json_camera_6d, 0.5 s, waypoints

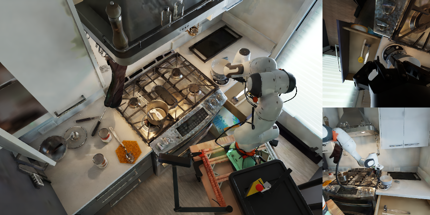R 560 -235 1690, 7 36 93, -85 -47 25, 45. Camera 1517, 0 -49 -87
{"arm": {"position": [0.560, -0.235, 1.690], "rotation": [-0.529, 0.803, -0.273, -0.845, -0.471, 0.253], "gripper": 0.045}}

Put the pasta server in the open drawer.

{"arm": {"position": [0.344, -0.192, 1.607], "rotation": [-0.297, 0.891, -0.343, -0.944, -0.219, 0.248], "gripper": 0.044}}
